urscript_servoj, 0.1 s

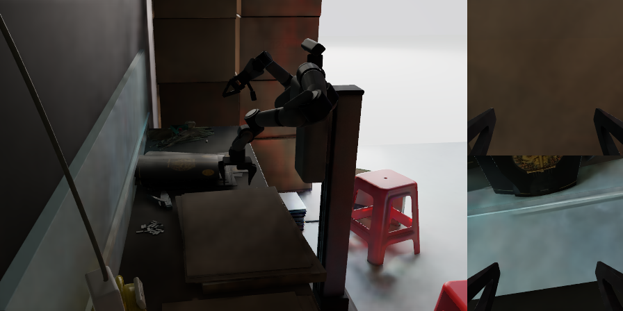R joints 47 69 113 -141 1 -63 -68, 309 -279 402, 77 3 -64, 9 98 15, 89. L joints -55 74 -75 -141 -7 58 -57, 307 187 173, 2 1 -100, -100 -1 -2, 89. Camera 485 1799 872, -10 -93 -34, -99 10 0
servoj([0.8118, 1.2045, 1.9733, -2.4570, 0.0165, -1.1027, -1.1937]) # right
rq_move(2) # right
servoj([-0.9528, 1.2865, -1.3052, -2.4694, -0.1216, 1.0106, -0.9889]) # left
rq_move(3) # left

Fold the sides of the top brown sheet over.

servoj([0.7515, 1.1877, 1.8471, -2.4400, -0.0430, -1.0641, -1.1871]) # right
rq_move(1) # right
